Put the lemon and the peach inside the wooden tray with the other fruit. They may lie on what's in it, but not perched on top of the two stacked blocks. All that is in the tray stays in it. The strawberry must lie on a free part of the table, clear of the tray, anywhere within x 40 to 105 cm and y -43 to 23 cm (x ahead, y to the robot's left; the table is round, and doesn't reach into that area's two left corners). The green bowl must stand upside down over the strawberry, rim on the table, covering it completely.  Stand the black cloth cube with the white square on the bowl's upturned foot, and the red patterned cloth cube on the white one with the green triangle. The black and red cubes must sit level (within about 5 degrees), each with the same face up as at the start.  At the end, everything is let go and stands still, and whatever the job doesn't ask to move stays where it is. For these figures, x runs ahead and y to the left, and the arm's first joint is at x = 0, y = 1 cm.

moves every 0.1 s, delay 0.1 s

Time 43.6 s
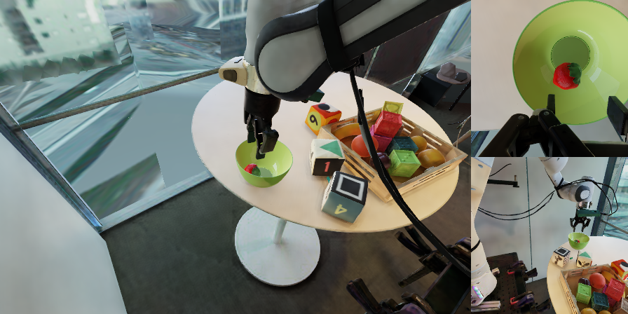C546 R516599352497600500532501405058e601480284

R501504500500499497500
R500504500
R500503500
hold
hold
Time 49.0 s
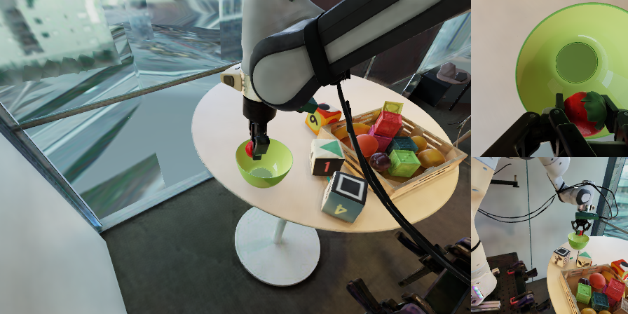C546 R516601355500600501511501401042e598483285

R500494496
R500504496
R500506496
R499504497
R498503499
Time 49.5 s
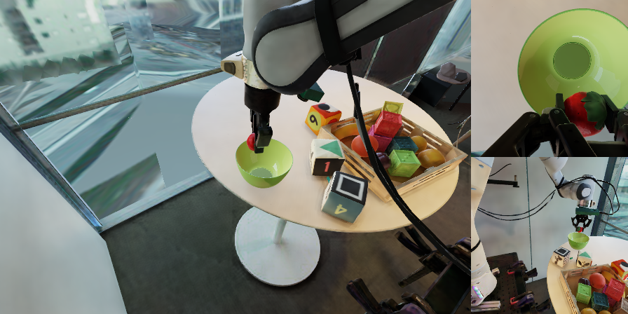C546 R517597354501600501511501401042e600480283

R498502500
R498502501
R498501501
R498501501
R498500501
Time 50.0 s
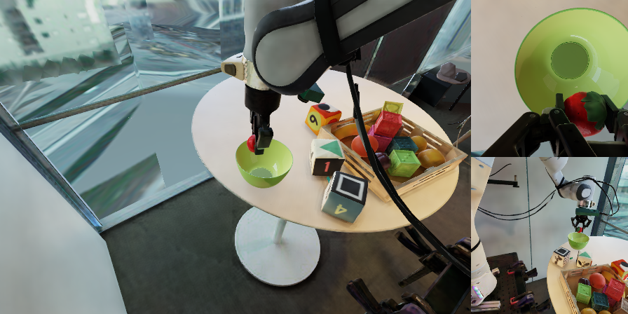C546 R517598353500600500512500401042e600480283

R498500502
R498499502
R498499502
R498500502
hold
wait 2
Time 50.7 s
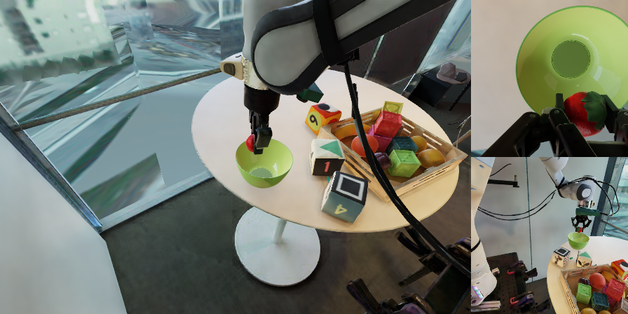C546 R517597354500600500512500401042e600481284

hold
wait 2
R503493503500494500490
R505488507500489500490
R513487519501482500490
R519488530501478500490
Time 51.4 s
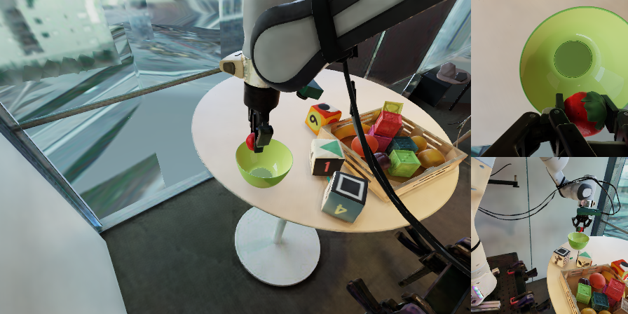C546 R517596355500600500519500402042e600481284

R525492537501476499490
R527496542501475499490
R519499531501481499490
R517502532501480499490
R517502533501478498490
